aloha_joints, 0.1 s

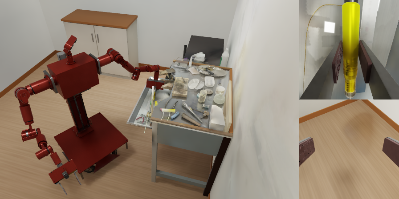R joints 112 -78 -84 -78 16 53 -10, 611 -405 -232, 75 0 -66, 0 -100 1, 94. L joints -82 -52 65 -116 -55 115 46, 310 599 -182, 4 -17 -98, -77 -64 8, 21. Torso joints 560. Base. Head 47 37. Camera 1457 -475 1142, -56 50 -66, 66 75 0
[-1.435, -0.901, 1.140, -2.025, -0.955, 2.004, 0.809, 0.22, 1.962, -1.369, -1.473, -1.359, 0.278, 0.928, -0.174, 1.00, 0.560, 0.000, 0.000, 0.000, 0.819, 0.644]

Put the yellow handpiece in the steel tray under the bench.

[-1.432, -0.902, 1.144, -2.025, -0.947, 1.991, 0.813, 0.04, 1.962, -1.369, -1.473, -1.359, 0.278, 0.928, -0.174, 1.00, 0.560, 0.000, 0.000, 0.000, 0.818, 0.645]
